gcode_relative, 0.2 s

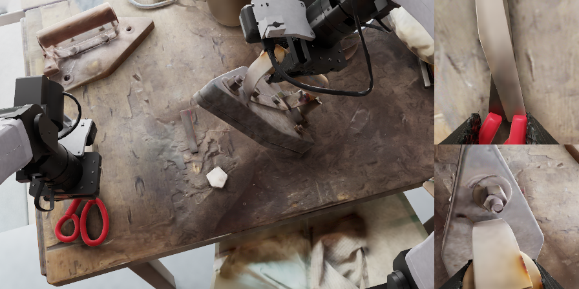R 332 -137 193, 15 57 -80, 99 -4 15, 39. L 301 194 18, 7 -3 -100, -24 -97 1, 35. Camera -21 -6 715, 44 -4 -90, -25 -97 -8

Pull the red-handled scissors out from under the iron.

T1 G91 G1 X-0.1 Y-0.6 Z0.0 A0.1 B0.3 C0.0 S0.0
T2 G91 G1 X0.3 Y0.3 Z-1.0 A0.0 B0.1 C0.1 S0.0
